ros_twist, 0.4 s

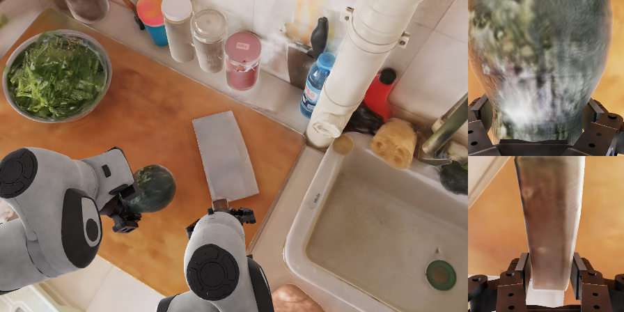R 405 -1 77, 42 5 -90, -37 92 -13, 32. L 403 192 98, 15 -20 -97, -82 -57 -1, 65. Camera 223 -50 940, 34 5 -94, 14 -99 0

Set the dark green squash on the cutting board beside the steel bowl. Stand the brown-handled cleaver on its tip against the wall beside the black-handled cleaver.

right_twist: {linear: {x: 0.036, y: -0.004, z: 0.044}, angular: {x: -0.23, y: 0.01, z: 0.28}}
right_gripper: {position: 0.000}
left_twist: {linear: {x: 0.071, y: 0.092, z: 0.001}, angular: {x: 0.00, y: 0.00, z: 0.28}}
left_gripper: {position: 0.025}
